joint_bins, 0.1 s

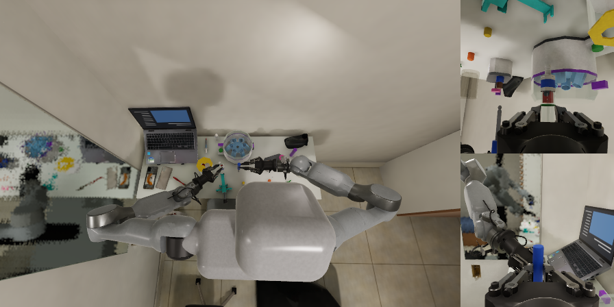R joints -5 23 -62 107 58 18 -38, 344 13 287, 1 98 -19, 100 -2 0, 17. L joints 40 -15 49 -116 136 19 10, 374 122 187, 66 -66 -35, 71 71 0, 24. Camera 29 41 1296, 36 2 -93, 2 -100 -2

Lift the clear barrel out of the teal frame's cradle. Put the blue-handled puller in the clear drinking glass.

128 128 128 128 128 128 128 0 129 126 128 127 129 127 129 0
